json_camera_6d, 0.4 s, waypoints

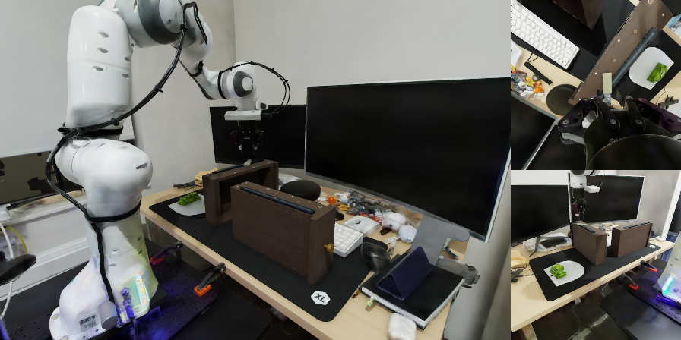R -29 -72 1065, 3 96 29, -97 -4 23, 44. Camera 488, -3 -96 -29
{"arm": {"position": [-0.029, -0.072, 1.065], "rotation": [-0.228, 0.289, -0.930, -0.973, -0.043, 0.226], "gripper": 0.044}}

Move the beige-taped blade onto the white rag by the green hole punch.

{"arm": {"position": [-0.031, -0.039, 1.067], "rotation": [-0.130, 0.292, -0.948, -0.991, -0.011, 0.133], "gripper": 0.044}}
